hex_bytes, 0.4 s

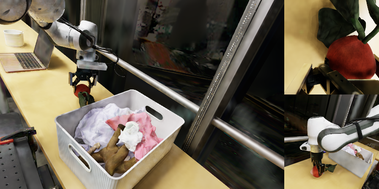R -215 490 796, 1 98 -20, -84 -10 -53, 71. Camera 538, 11 48 87, 98 -22 0

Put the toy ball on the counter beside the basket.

7FE7FB7F58077FD804006
